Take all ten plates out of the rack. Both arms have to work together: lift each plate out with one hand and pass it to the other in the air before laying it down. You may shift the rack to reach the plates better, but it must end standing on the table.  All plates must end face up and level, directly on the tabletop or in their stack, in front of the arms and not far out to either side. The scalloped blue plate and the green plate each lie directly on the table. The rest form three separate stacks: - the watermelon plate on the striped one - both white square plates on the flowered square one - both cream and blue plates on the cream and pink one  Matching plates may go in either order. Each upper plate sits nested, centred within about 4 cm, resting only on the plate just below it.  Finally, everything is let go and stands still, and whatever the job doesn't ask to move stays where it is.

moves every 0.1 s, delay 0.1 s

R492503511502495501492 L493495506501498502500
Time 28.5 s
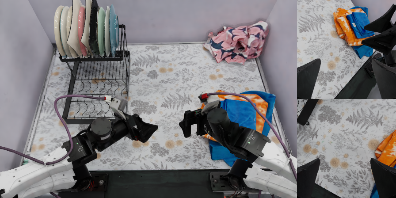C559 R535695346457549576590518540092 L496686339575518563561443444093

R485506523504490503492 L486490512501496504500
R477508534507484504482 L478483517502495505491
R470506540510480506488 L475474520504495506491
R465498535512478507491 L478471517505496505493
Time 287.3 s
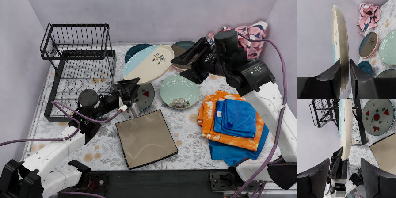C559 R521649372445552565552583478056 L489666369588491547530586460013

L499499500
hold
L499501501
L499501501
hold
L499501501
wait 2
R496505506500500501500
R492510512
R487515517
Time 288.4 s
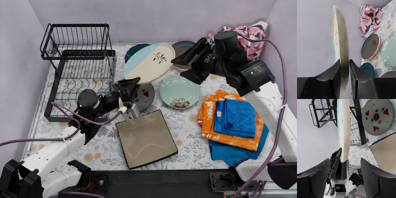C559 R520649372445552565551583478056 L490665369588490546530587461013

R485520520500500502500
R488519517
R489517516500501501493
R490511514501501501493
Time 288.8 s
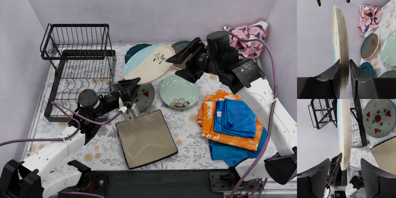C559 R517653376444552565551583477055 L490666369588491546529587461013

R490511513501500501494 L499498501
R492513512 L499498501
R495513510 L500497500
R495513509499500499489 L500497500
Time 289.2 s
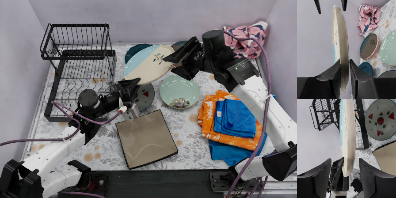C559 R514654379444551565550584478050 L490666369588491546529587460013

R494513509499500499489 L500497500
R494513509499500499492 L499497501
R495510507 L500498500
R497505505501501500482 L500498500
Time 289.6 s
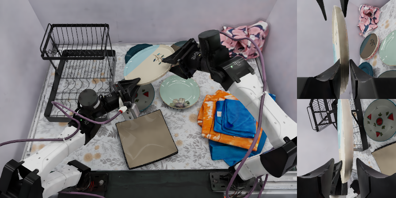C559 R513657381444552564551583477039 L490666369588491546529587460013

R498503504501501501482 L500498500
R499504503501501501473 L500498500
R499503502501500501485
R499503502501500501482
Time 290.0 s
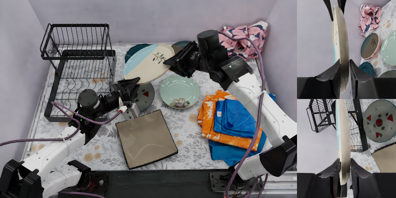C559 R513657382445552565551583476016 L489665369588490547530587461013

R498502501501499501487
R499501501501499501487
R499499500501499501487 L501498498
L501498499
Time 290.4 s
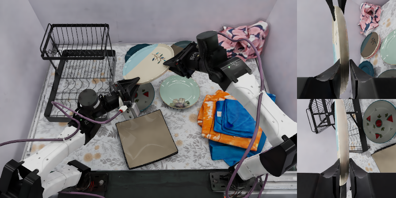C559 R512658382445552565550583476014 L489666369588491548530587460013

R500498500 L501498499
R500498500 L501497499
R500498499 L501497499
R500498499 L501498499
R500498499 L501498498
R500498499 L501498498
R500498499 L501498498
L501498499
R500498499 L501498499
L501498499
L501498498
L501498499
L501498499
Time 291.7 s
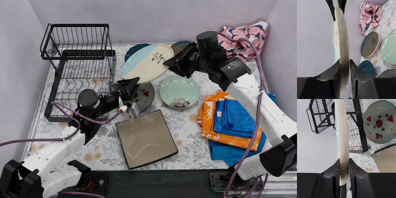C559 R512658383445552565550583476014 L489666370588491548530587461013

L501498499
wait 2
R500498500 L501500499500500499507
R499497501 L501501499
R498495501 L502502499500500499514
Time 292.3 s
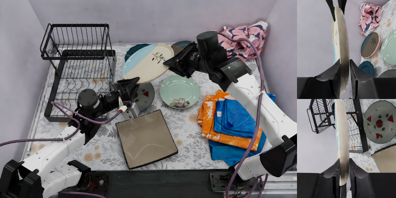C559 R512658382445552566550583477014 L489665369588491547530587461013

R497494502 L502504499500499500508
R497493502 L502509500498498500520
R497492503 L501519503495497502511
R497492504 L498524504493496503522
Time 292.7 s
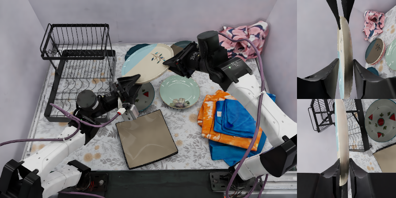C559 R512657382444551565549584476014 L490660367589484542532588466031

R496491505 L495531505491495504513
R500495510502502499490 L487536501489495505518
R504496514503503500490 L479542497488495506509
R512502525504506501490 L472546494487495506512
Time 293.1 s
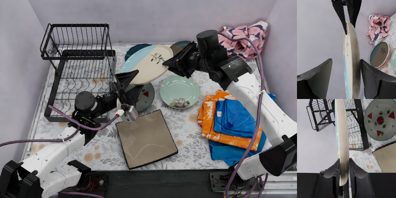C559 R511657381443552563550583476014 L490656365589480540534589470054

R521509537505509500490 L468554496484494507506
R529514546506512499490 L469558501482493507500
R536518553506514499490 L473561505478492507505
R523504541507510501490 L485572511473494508505
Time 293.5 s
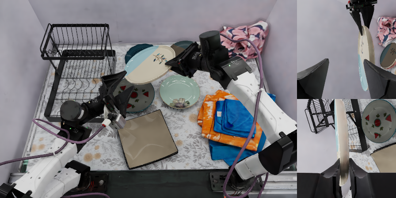C559 R516664386446555564550582472014 L481650358588472538536591482064

R507484528511505505490 L494582518467495508500
R496469518513501507490 L499588524465495509500
R492464514514500508490 L499590527464494509500
R492466512512500507490 L499588528464494509500
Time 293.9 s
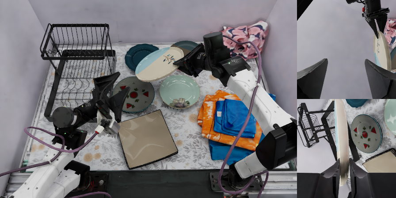C559 R523670392453558566551579466014 L478646354588469536538592488068

R493469510511500507490 L499587528465494509500
R494471509510500506490 L499583527466494509500
R494473508509500506490 L498570522471494508500
R503482517508502506490 L491553511476494506500
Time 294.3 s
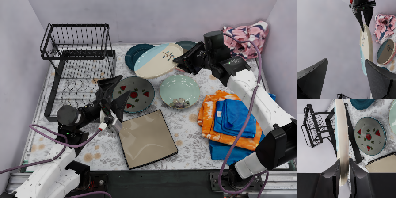C559 R522668394452554569549582470014 L479657358588477541535590476068

R513492526507505505490 L485536501480495504500
R515497525505505505490 L487529498484497503500
R522509531503508504490 L489520494485497502500
R526522535501509503490 L493522494482498501500
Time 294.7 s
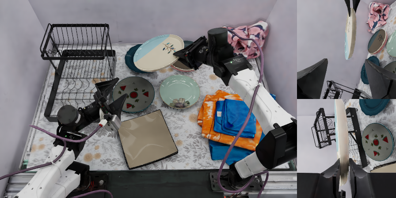C559 R524663399450545574545586477014 L474663360585482550536588469068

R526531537499508502490 L493522495480497501500
R528536539498509502490 L491520497479495501500
R529534539498509502490 L490516497479494500500
R529530539500509503490 L489510496480493500500
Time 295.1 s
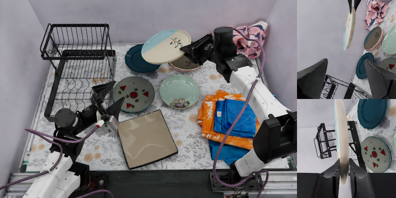C559 R531668409455543578541588475014 L471664358583486554539584463068

R522522529501507503490 L492508497483494500500
R522521529501507504490 L492509497483494500500
R523522530501507504490 L492511496482495500500
R526524535501508504490 L491509494482495500500
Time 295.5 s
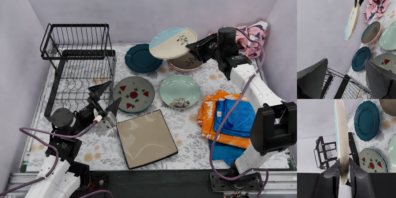C559 R538674418460541582538589474014 L468664359578489562545579457068

R524523530500508503490 L494506493485496500500
R526524531500508503490 L493506492485496500500
R526522531501508503490 L492508492483495500500
R528521536503509504490 L490506491482494499500
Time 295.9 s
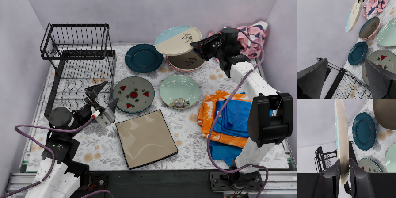C559 R544680426464540584534590472014 L466663358574493567549574453068

R524515529502508503490 L493506491485496500500
R523518528502507503490 L492507490484495499500
R522518527503506502490 L490509489482494499500
R518512524505506502490 L492507489484495499500
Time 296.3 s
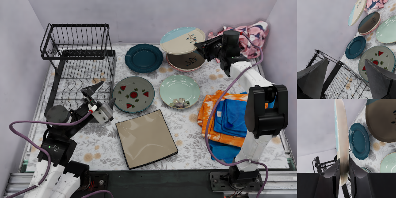C559 R550689434468540586531590469014 L462663358569498573555568450068

R517519522504505502490 L489504487482494499500
R516520518503504502490 L489506487481493499500
R513516515503503502490 L490507487482494499500
R512520512502503501490 L493509488483496499500
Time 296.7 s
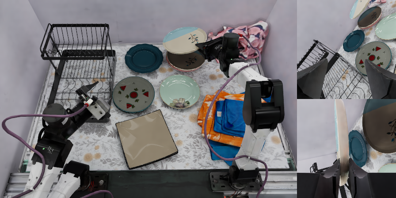C559 R553695439469538587530591471014 L459660357562503578561560449068

R511521509 L495514489484497500500
R510521508 L496514490485498501500
R509521506 L497511490487499501500
R510521504 L498510490488500501500
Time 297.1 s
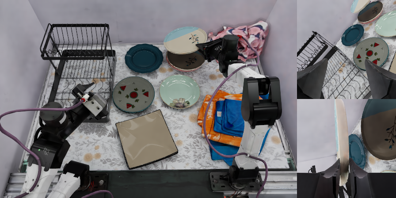C559 R554699442470536588529592473014 L456660356558508581566555448068

R510520502 L500509490490501501500
R510519502 L500508490490501501500
R510520502 L499507490491501501500
R510521502 L499506490491500501500
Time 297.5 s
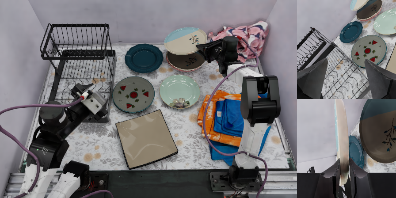C559 R555701443470535589529592474014 L456661356556511582567552447068

R509521501498502501490 L499507491491501501500
R509519500497502501490 L500507491492501501500
R508516499497502501490 L502508491493502502500
R508513499 L502507491493503502500
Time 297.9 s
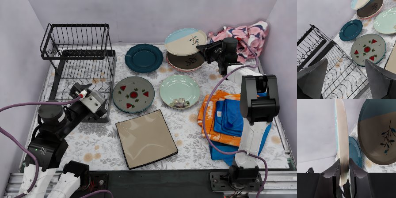C559 R556703444470535589529592474014 L455660355555513583569550447068

R508512499 L502507491494503502500
R508512499 L503506492494503502500
R507512499 L503509493495503502500
R505511499 L503509495496503501500
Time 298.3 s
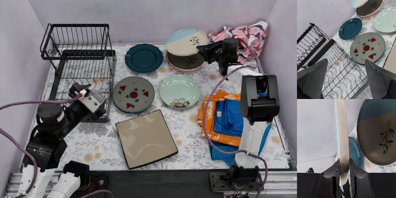C559 R557704444470535589528592473014 L454660354554515583569549446068

R502507499 L503507497497502501500
L502503498
R500498501
R499497501
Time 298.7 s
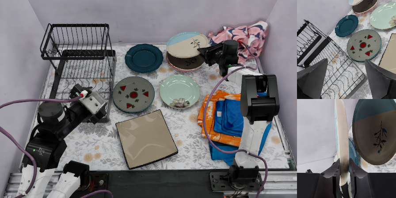C559 R558707443471537588528591470014 L455662353555519581567547443068

R500497501 L501498501
R500497501 L501498501
R500497501 L501498501
R500497501 L500498501
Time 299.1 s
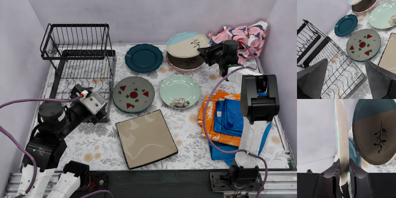C559 R558707443471537588527591470014 L455663353555519581567547443068

R500497501 L500498501
R500497501 L499497501
R500497501 L499498501
R499497501 L499498501
R499497501 L499498501
R500497501 L499498501
R500497501 L499498501
R500497500
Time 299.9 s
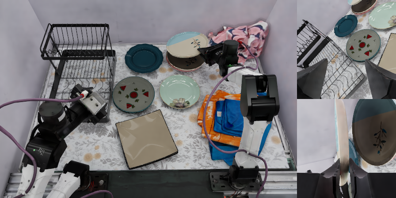C559 R558707443471537588527591470014 L455663353556519581567547443068

R499497500
R500497500
R500497500
R500497501
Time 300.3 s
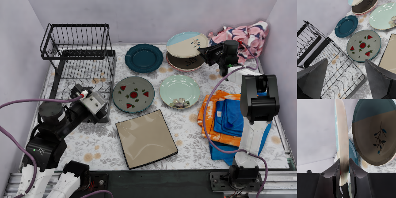C559 R558707443471537588527591470014 L455662353556518581567548443068

R499505503
R499513505501499501490
R499524508501500502490
R498534511500500503490
R497539509499499503490
R498537507499499503490
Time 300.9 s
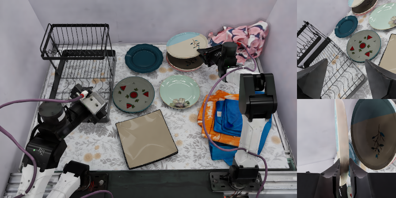C559 R558713445471536589526592471014 L455662353556518581567548443068

R500527504
R499518503502499502490
R499515501503499502490
R499517499502499502490
